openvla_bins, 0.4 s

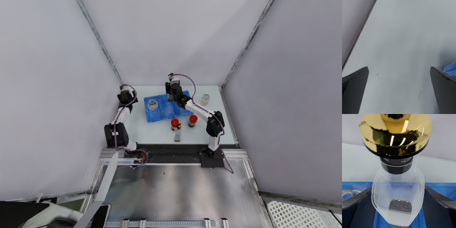R 0 -224 914, -24 -74 63, 97 -20 13, 58. L -370 -130 996, -31 -47 83, 94 -29 18, 87. Camera 977, 0 -52 -86

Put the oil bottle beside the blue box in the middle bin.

117 139 165 133 117 106 50 128 128 128 128 128 128 255
